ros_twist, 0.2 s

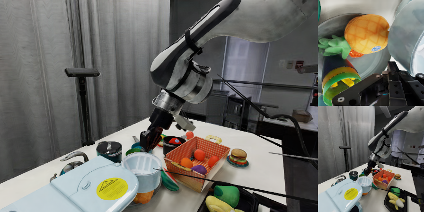R 655 40 166, 20 47 -86, -16 88 44, 0. Camera 333 416 481, 55 -79 -27, -82 -58 3

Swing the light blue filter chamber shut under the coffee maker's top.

twist: {linear: {x: -0.106, y: 0.017, z: 0.001}, angular: {x: -0.06, y: -0.18, z: 0.14}}
gripper: {position: 0.000}
